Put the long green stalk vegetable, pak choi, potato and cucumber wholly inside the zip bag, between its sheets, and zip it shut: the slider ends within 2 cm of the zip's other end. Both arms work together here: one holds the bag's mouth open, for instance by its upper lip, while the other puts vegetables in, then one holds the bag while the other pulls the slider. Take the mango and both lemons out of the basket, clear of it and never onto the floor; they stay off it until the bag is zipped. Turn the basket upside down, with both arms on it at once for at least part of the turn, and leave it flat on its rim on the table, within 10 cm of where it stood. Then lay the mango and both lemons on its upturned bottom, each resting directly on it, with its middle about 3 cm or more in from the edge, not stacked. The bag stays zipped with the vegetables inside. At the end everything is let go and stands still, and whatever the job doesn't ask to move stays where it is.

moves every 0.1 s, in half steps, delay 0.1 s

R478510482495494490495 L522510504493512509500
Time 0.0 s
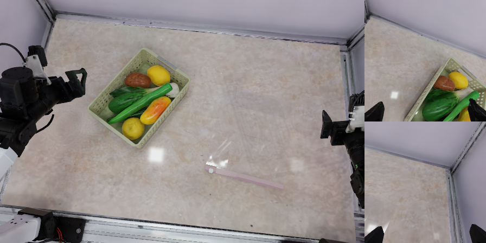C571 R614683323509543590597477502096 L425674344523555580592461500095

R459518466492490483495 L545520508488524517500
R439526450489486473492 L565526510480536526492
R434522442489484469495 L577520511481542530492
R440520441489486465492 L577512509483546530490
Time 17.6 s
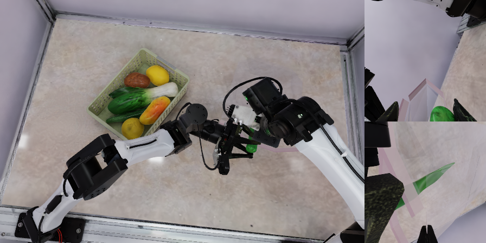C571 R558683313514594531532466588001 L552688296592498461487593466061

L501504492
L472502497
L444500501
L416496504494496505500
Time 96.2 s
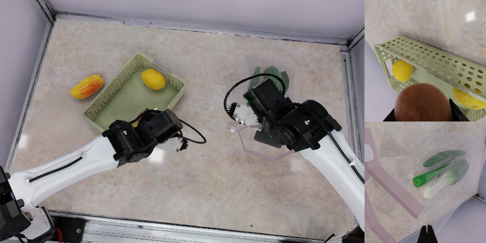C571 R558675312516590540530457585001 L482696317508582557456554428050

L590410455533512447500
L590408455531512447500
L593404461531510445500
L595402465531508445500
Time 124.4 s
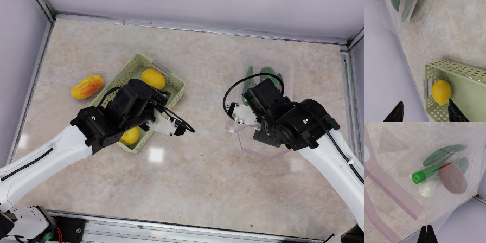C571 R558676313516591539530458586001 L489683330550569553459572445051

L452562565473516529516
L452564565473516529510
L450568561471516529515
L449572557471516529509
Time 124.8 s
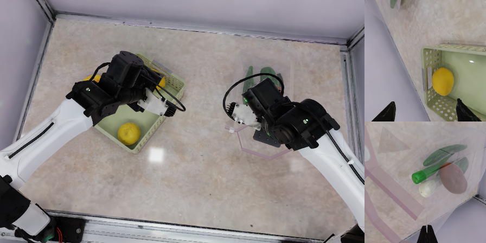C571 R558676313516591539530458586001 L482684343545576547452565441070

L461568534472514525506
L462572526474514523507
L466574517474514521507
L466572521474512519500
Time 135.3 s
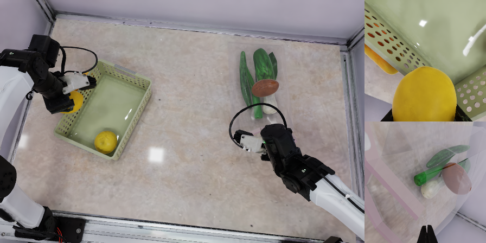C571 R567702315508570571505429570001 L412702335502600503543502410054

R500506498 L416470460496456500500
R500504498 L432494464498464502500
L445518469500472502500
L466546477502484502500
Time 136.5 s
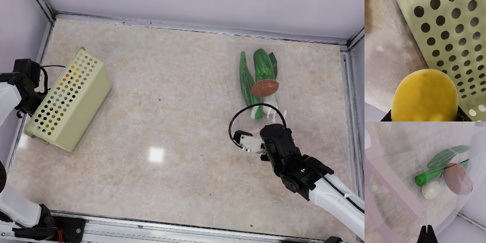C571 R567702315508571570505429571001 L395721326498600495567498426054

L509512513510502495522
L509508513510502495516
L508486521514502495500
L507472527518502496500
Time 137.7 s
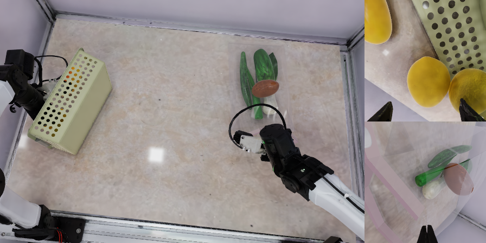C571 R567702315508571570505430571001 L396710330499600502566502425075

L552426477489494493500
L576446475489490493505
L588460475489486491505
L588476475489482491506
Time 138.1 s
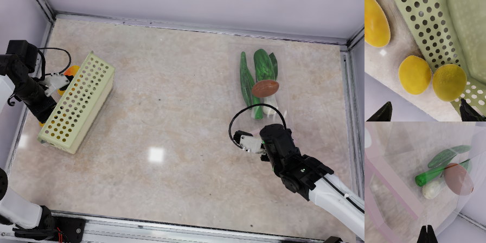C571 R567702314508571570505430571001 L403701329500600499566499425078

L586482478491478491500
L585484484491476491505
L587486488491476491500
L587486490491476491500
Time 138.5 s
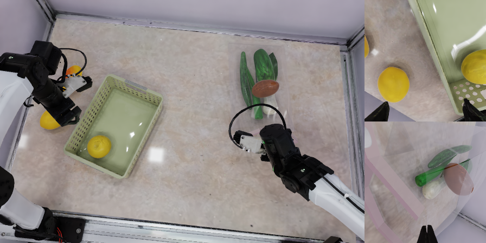C571 R567702314508571570505430571001 L417699326504600495571494430084

L587492490491478491500
L585496488489480493500
L585500490491480493500
L586504492491482495505
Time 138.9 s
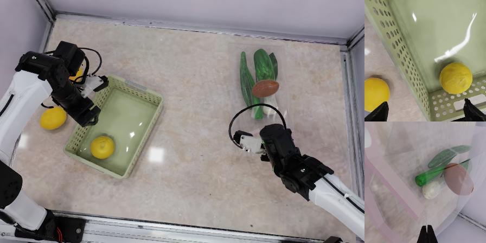C571 R567702314508571570505430571001 L431698324508599493575490435085

L586508492493486495505
L582510496496488496500
L572512499498490496500
L561510506502490498500
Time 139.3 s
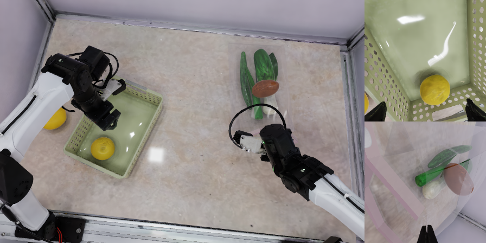C571 R567702314508571570505430571001 L444701321509599489577487438090

L539504510504492496500
L533502513504494496500
L530500515504494496500
L531502513
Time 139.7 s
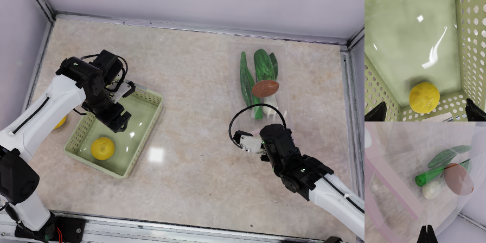C571 R567702314508571570505430571001 L450702320509599489579486440090

L533502511
L529502509
L527500511
L527500511
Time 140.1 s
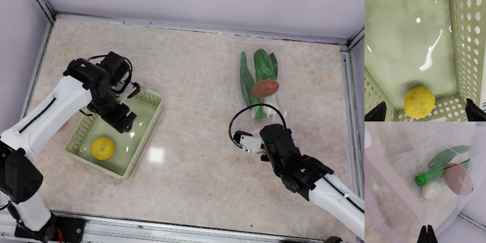C571 R567702314508571570505430571001 L453703320509599489579486440090

L525500512
L521500512
L515498513
L511496513
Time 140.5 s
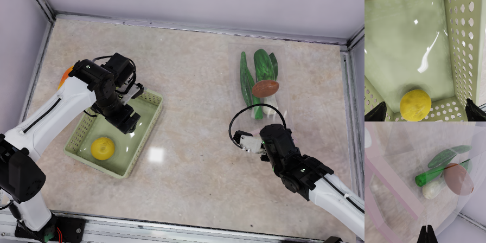C571 R567702314508571570505430571001 L456704320509599489579487441090

L509496513
L509496513
L509496513
L507496511
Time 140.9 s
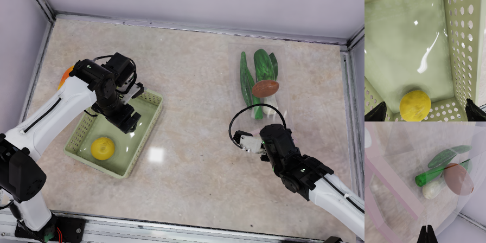C571 R567702314508571570505430571001 L456704320509599490580486441090

L503498506
hold
hold
hold
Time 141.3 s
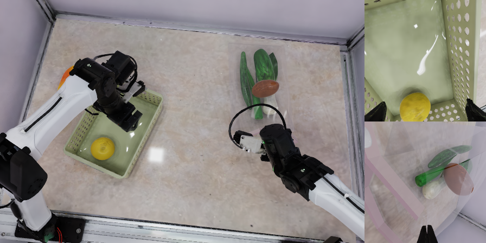C571 R567702314508571570505430571001 L457703321511599491579486441090

R500504500500500500516 L480506482502494504500
R500510500500500500516 L460512464505486508500
R500514500500500500531 L440520443505480514500
R500518500500500500518 L430510438511476515500
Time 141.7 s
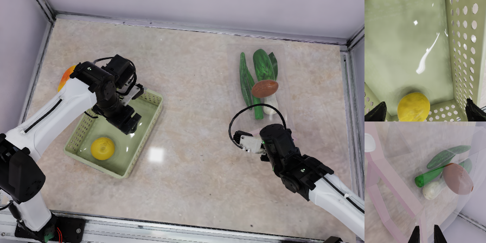C571 R567703315508571570505430571018 L455706318509599489581486444090

R500508476500500500513 L431504446517476514500
R498494454 L429508451517474514500
R482488437508496501500 L435522456515476515500
R471480432516492500500 L440534462513478515500
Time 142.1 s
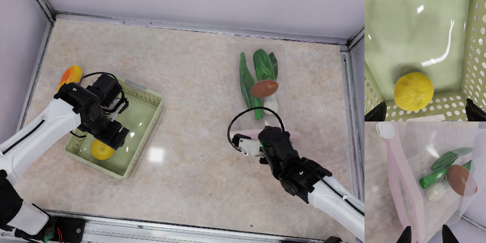C571 R565704312506571570504430571034 L445708308505600493588492452090

R461500448526488499500 L458550478511484513500
R451518471534484499500 L471558493511490509500
R447524491540484502500 L484560506511496507500
R446514503540484502500 L489556507509498505500
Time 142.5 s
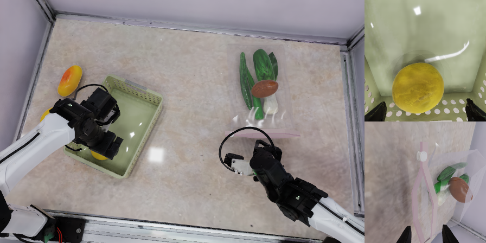C571 R558706302497566575496425566034 L441715303502600495591496459090

R451500511541486504500 L491550507507500505500
R465486515533492505500 L490538503505500506500
R473484515529494505500 L488526499503500508495
R477486512526496503500 L486516497503500508495
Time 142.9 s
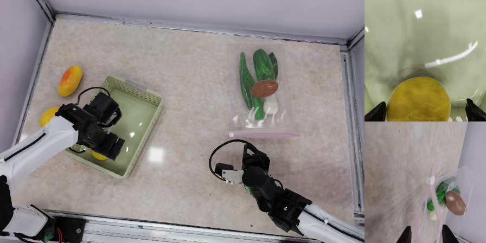C571 R550710301489555583492417555034 L441720304502600498591497459089

R478496506522496502500 L485514495503500508492
R482502502520496498500 L483514494501500508492
R486498503518496500500 L483514492499500508492
R488494503518496500500 L485510491499500508492
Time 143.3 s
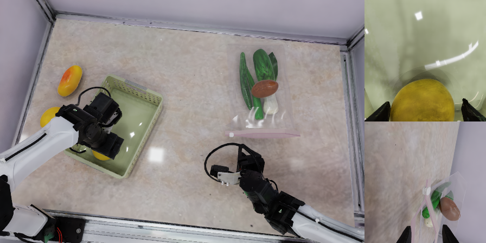C571 R546710301485549586491413548034 L441721305502600499591497459079

R488496501516496500500 L489506495501500506492
R490498501516498498500 L494502497500500504492
R494496501512500499500 L496502496500500502492
R502496502510502499500 L498500498500500502492
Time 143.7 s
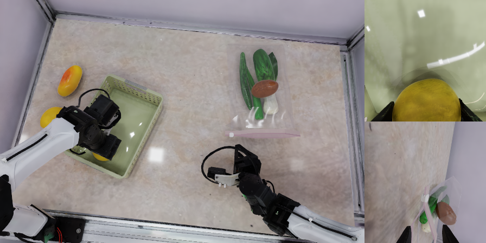C571 R544711301481544588490410543034 L440722304500600499591500459068

R506492503508504499500 L498500498500500500492
R508496501506504499500 L498500498500500500492
R508498501506504497500 L496500498500500500492
R510500501504504498500 L496498498500500500495
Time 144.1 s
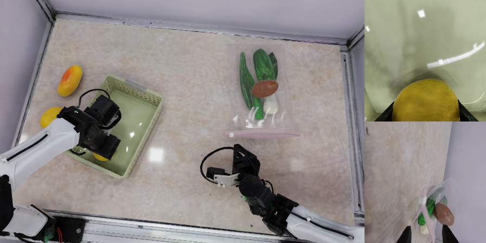C571 R543710301480542589491409541034 L440722304500600499591500459064

R508500499 L496498498500500500495
R506500499 L498498498500500500506
L498498498
hold
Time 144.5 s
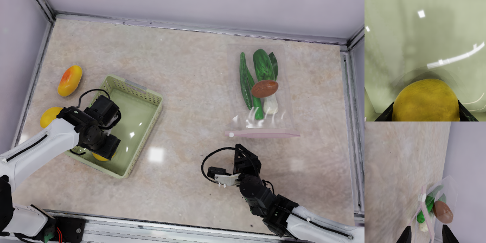C571 R544710302482541589490409540034 L440722304500600499591500459064

hold
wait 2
L500454498
L500410498
L500370502
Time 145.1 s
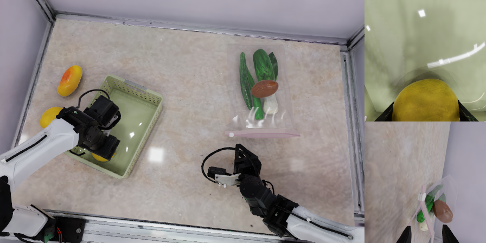C571 R544710302483541590490409540034 L439721303499600498591500459064

L505346510
L480370502
L453402488
L426442483492500503500
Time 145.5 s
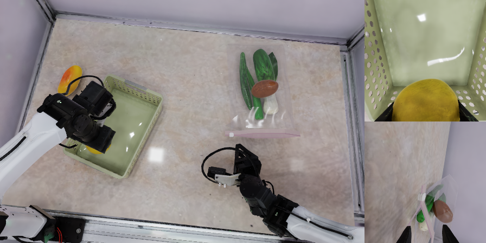C571 R544710302483541590490409540034 L440703305501600502591500459064

L416462488494502501500
L419476494498506498500
L419484496500508498500
L419494494500510498500
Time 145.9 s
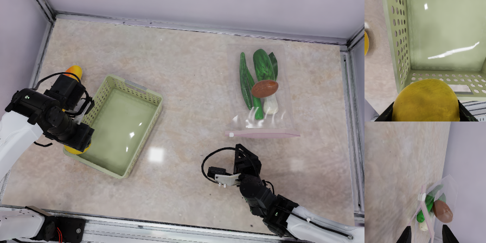C571 R544710302483541590490409540034 L427697304499600499593501463064

L421496496500512498500
L421496498500512498500
L422494500502512498500
L422496500502512498500
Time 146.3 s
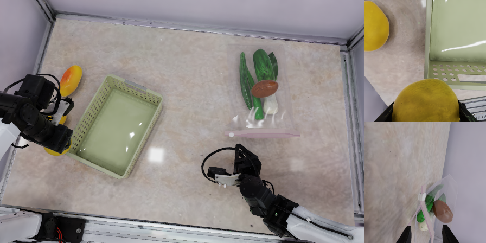C571 R544710302483541590490409540034 L411696303499600498593501464064

L420496500502512496500
L422500500502514496500
L424506501502514496500
L438528502502514498500
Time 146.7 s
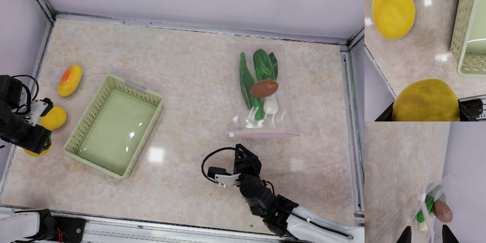C571 R544710302483541590490409540034 L397696302499600498594500465064

L452548507504514498500
L473570513506514497500
L486578521508512497500
L495578529512508499500
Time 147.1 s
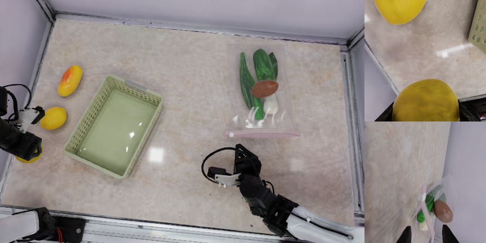C571 R544710302483541590490409540034 L390704298499600494593498462064

L495574535512506499500
L495566537512504499500
L495558537512504499500
L497550534512504499500
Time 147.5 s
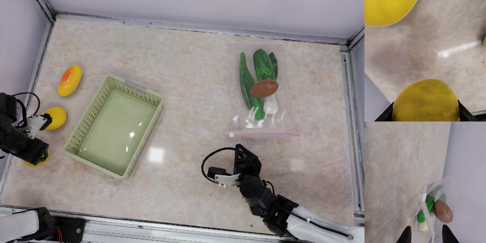C571 R544710301482541589490409540034 L390716298499600494592498460064

L497544532512502499500
L499528530510502499522
L499516528510502499522
L499506526508502499516
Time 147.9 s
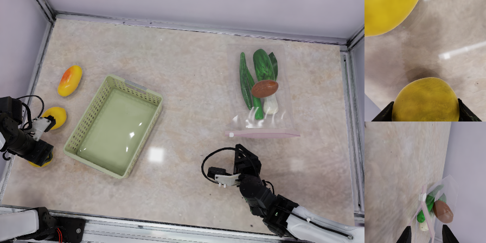C571 R544710301482541589490409540034 L389722299499600496592499460076

L500504522508502497500
L502504518506502497500
L502504516504502498500
L501458514
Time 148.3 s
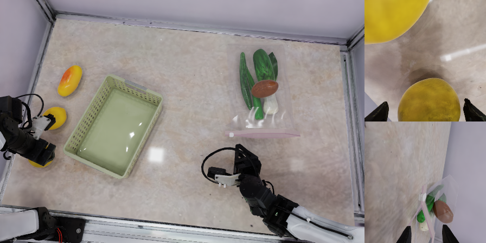C571 R544710301482541589490409540034 L389722300498600498592501460085

L503410510
L505368512
L509350507504500496500
L538376496499496488495
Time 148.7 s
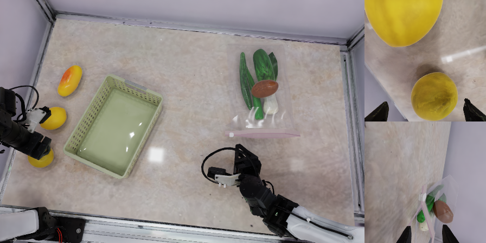C571 R544710301482541589490409540034 L388712305498600501591502460085

L563406490492492481495
L584442494490488475492
L586462500491484473495
L575478505492482475500
